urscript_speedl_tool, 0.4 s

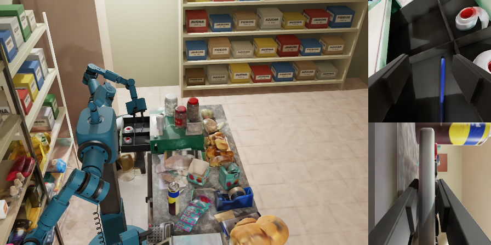R -177 1493 1100, 87 0 49, 0 -100 0, 17. L -323 1412 2000, 23 68 -70, -92 39 9, 50. Camera 1530, 0 58 81, 100 0 0

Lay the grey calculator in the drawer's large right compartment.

speedl(in_tool([0.008, 0.040, 0.008, 0.00, 0.01, 0.00]), a=5) # right
rq_move(255) # right
speedl(in_tool([0.000, 0.000, 0.000, 0.00, 0.00, 0.00]), a=5) # left
rq_move(78) # left
